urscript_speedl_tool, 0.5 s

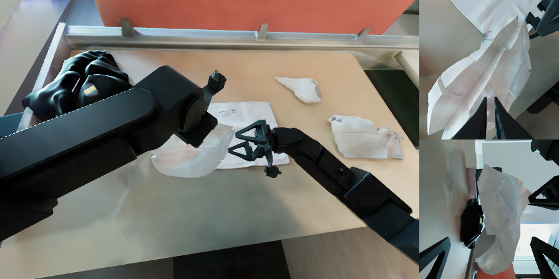R 123 465 232, -100 1 -9, -1 -100 0, 100. L 0 366 206, 16 97 21, 78 1 -62, 8. Camera 648, 9 88 46, 99 -10 0

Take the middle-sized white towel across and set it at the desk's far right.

speedl(in_tool([0.004, 0.022, 0.063, -0.01, 0.01, 0.00]), a=5) # right
rq_move(1) # right
speedl(in_tool([0.000, 0.000, 0.000, 0.00, 0.00, 0.00]), a=5) # left
rq_move(255) # left
